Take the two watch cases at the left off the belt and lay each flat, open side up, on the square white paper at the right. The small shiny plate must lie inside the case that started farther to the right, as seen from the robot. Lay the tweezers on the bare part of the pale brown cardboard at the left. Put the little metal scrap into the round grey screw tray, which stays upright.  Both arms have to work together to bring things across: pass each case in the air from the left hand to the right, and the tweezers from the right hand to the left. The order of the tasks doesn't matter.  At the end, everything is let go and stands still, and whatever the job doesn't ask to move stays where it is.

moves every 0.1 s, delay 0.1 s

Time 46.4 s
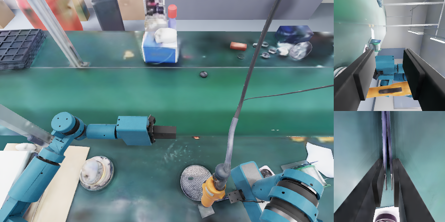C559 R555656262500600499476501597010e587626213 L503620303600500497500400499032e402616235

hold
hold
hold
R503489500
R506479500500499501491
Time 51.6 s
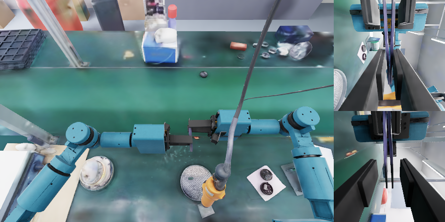C559 R514619309400501502499400500032e585615234 L515620297600500498500400500008e403618232

R527500501500500500506 L461502499500500505500
R533500501 L447504498500500510500
R526500501 L441506495501501518500
R517500501 L439508493502501525500
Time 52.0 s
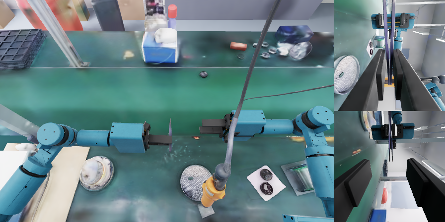C559 R525619309400501501499400501042e591614234 L496621296599512498512401500008e388618232

R509500501 L438511491502501529500
R502500501 L438508491502501529500
L440508492502501530500
L439508492502501530500
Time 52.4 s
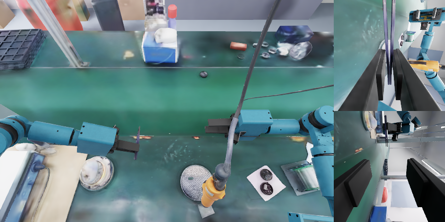C559 R529619309400501502499400501042e593614234 L467626292582558496557418498008e363608238

L440507492502501529500e476471516
L439507491502501530500e482471516
L441506491501501530500
L440506492501500530500
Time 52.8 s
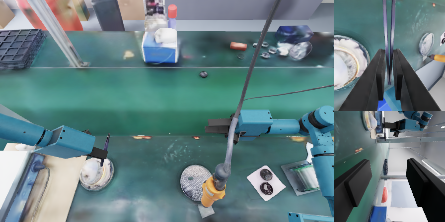C559 R529619309400501502499400501042e593614234 L443629288552585497585448495008e354596245

L441510491502501528500
L442514488501501527500
L450524485501500521500
L457534482501501516500e495522482
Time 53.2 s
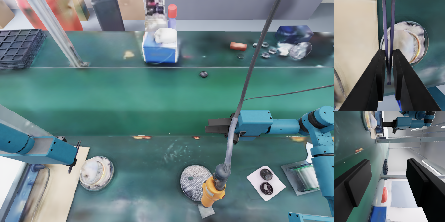C559 R529619309400501502499400500042e593614234 L418634284513599500599487494008e349587248

L468538482500501510500e497532475
L481538482499500504500
L487528486
L492518491
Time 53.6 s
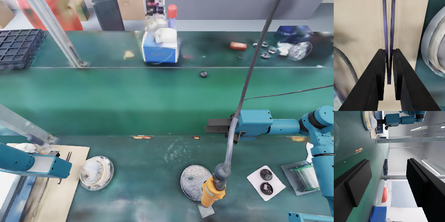C559 R529619309400501502499400500042e593614234 L405649278499600500600501493008e346596240

L496509496e502513489
L499502498e505511494
hold
hold
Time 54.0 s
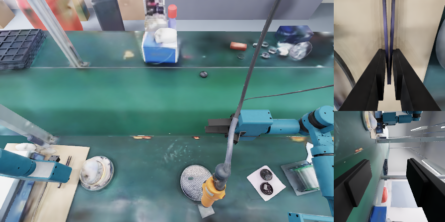C559 R529619309400501502499400500042e593614234 L403652276499600500600501493008e345599237

hold
L500501500
L500502500
L500502500
L500502500e505508495
L500502500e506509495
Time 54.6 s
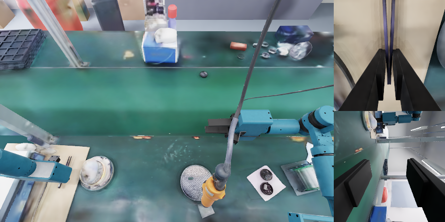C559 R529619309400501502499400500042e593614234 L403653276499600500600501493008e346600236

L501503500
L500502500
L500502500
L500503500
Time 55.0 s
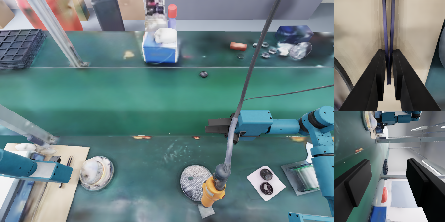C559 R529619309400501502499400500042e593614234 L403653276499600500600501493008e347602235

L500503500
L500502500e504506496
L500502499e504507496
L501503499
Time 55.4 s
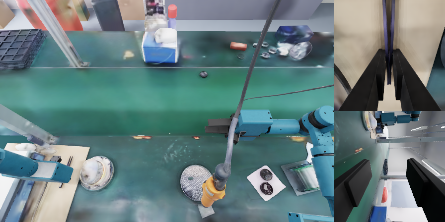C559 R529619309400501502499400500042e593614234 L403654276499600500600501493008e347603234

L500502500
L500502500
L500500500
L500500500
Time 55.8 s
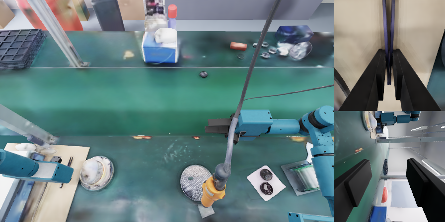C559 R529619309400501502499400500042e593614234 L403655276499600500600501493008e348604234

L500500500
L500498500
L500498499
hold
L500500500500500500517
L500500500500500500517
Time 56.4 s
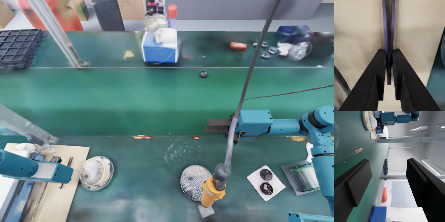C559 R529619309400501502499400500042e593614234 L403655276499600500600501493012e348604234

L500500500500500500508
hold
hold
hold
L500491502500500500519
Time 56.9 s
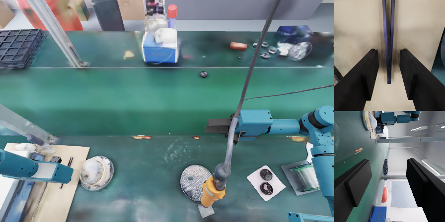C559 R529619309400501502499400500042e593614234 L403655276499600500600501493025e348603235

L500482503500500500519
L501474505500500499508
L501468506
L500474506
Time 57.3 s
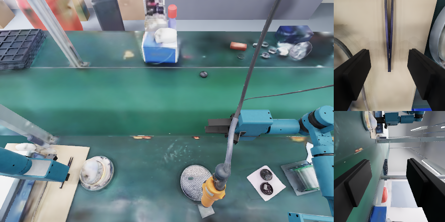C559 R529619309400501502499400500042e593614234 L403647276499600499600501493043e348601237

L500483505
L500491503
L500498501
hold
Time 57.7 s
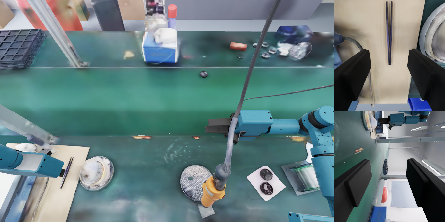C559 R529619309400501502499400500042e593614234 L403640278500600500600500493043e349598241

hold
hold
hold
hold
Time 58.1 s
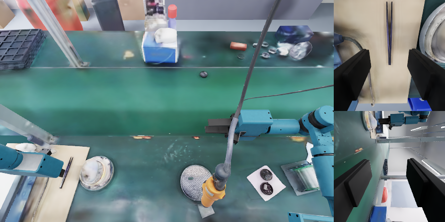C559 R529619309400501502499400500042e593614234 L403640278500600500600500493043e349598241

hold
hold
hold
hold
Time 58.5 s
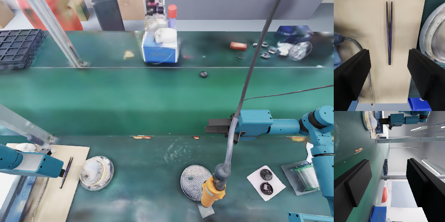C559 R529619309400501502499400500042e593614234 L403640278500600500600500493043e349598241

hold
hold
hold
hold
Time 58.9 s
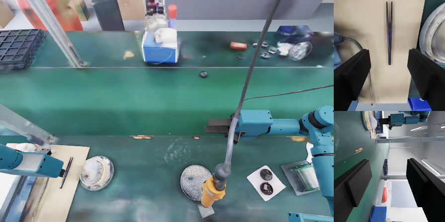C559 R529619309400501502499400500042e593614234 L403640278500600500600500493043e349598241

done
